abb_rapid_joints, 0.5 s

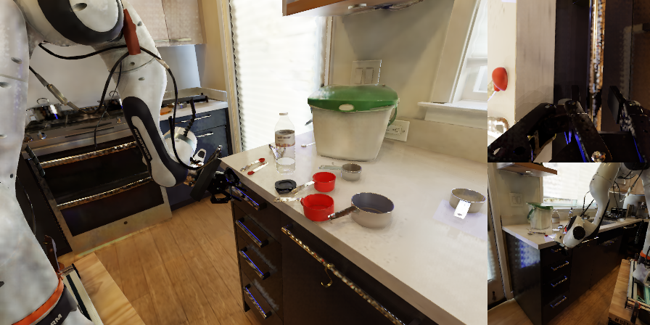R joints 1 22 16 -134 -109 133 44, 572 52 -75, 64 -49 -59, -61 15 -78, 34. Camera 80 -479 372, 64 65 -41, 69 -72 -8
MoveAbsJ [0.8,22.4,15.9,-133.9,-108.8,132.6,44.3], vmax, fine, tool0;
g_MoveTo 34.0;

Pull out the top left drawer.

MoveAbsJ [0.2,22.3,15.4,-133.7,-108.8,134.7,43.8], vmax, fine, tool0;
